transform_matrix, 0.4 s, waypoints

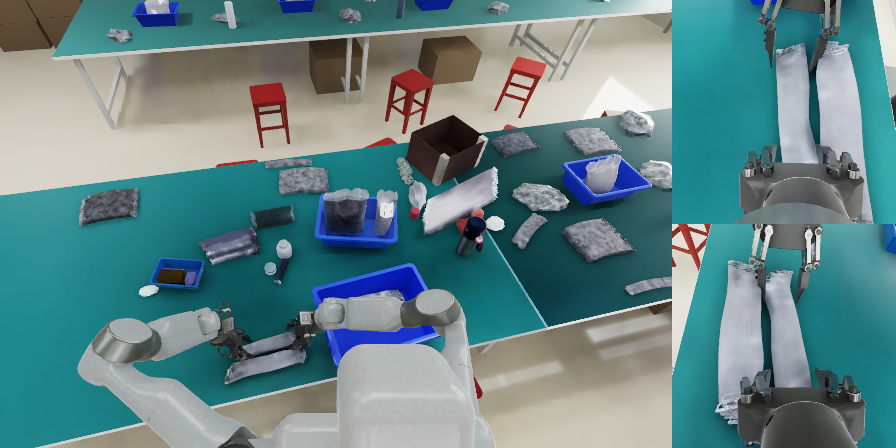R 446 202 29, 4 54 -84, 97 17 16, 65. L 407 331 28, 10 -38 -92, -97 -25 0, 58. Camera -62 53 1345, 63 -2 -78, 0 -100 2
right matrix: -0.231 0.972 0.037 0.446 0.822 0.175 0.542 0.202 0.520 0.156 -0.840 0.029; gripper: 0.065
left matrix: 0.232 -0.967 0.101 0.407 -0.890 -0.254 -0.378 0.331 0.391 -0.002 -0.920 0.028; gripper: 0.058

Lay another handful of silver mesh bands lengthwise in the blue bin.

right matrix: -0.235 0.972 0.032 0.446 0.817 0.179 0.548 0.202 0.526 0.155 -0.836 0.022; gripper: 0.013
left matrix: 0.232 -0.967 0.102 0.408 -0.890 -0.254 -0.379 0.331 0.392 -0.003 -0.920 0.019; gripper: 0.003
